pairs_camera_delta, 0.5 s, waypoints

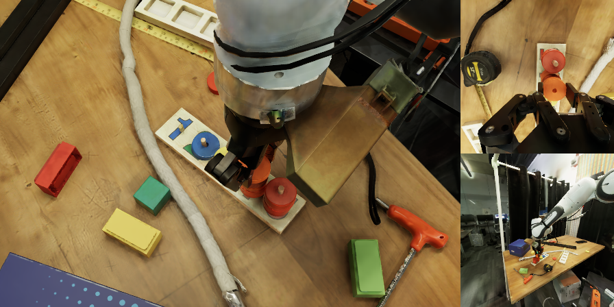R 29 14 524, 0 45 89, -64 68 -35, 35. Camera 546, 0 -45 -89

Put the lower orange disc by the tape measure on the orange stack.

position x=+2 y=+3 z=+5 grip=-10
